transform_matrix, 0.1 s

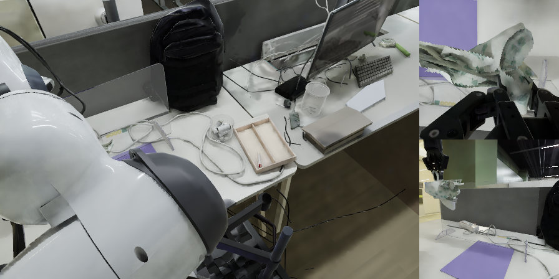R 410 100 402, 15 2 -99, -8 100 1, 27. Camera -211 -25 981, 58 -33 -75, -50 -87 0
matrix: -0.987 -0.075 0.145 0.410 -0.074 0.997 0.016 0.100 -0.146 0.006 -0.989 0.402; gripper: 0.027

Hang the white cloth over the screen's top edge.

matrix: -0.975 -0.168 0.148 0.416 -0.163 0.986 0.046 0.133 -0.154 0.021 -0.988 0.472; gripper: 0.000
